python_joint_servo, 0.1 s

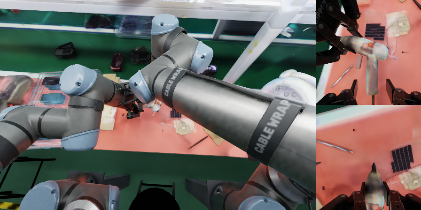R joints -44 -102 -107 -67 100 60, 416 -5 132, -19 4 -98, -26 -97 1, 34. L joints -91 -73 -141 -40 72 78, 360 76 145, 25 -32 -91, -96 -17 -21, 55. Camera 110 -25 673, 43 4 -90, 6 -100 -2
right.servo_j([-0.767, -1.773, -1.860, -1.177, 1.739, 1.049])
right.gripper.move(0.034)
left.servo_j([-1.596, -1.268, -2.465, -0.697, 1.253, 1.358])
left.gripper.move(0.055)

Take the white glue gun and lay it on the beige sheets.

right.gripper.move(0.000)
left.servo_j([-1.609, -1.308, -2.475, -0.644, 1.257, 1.345])
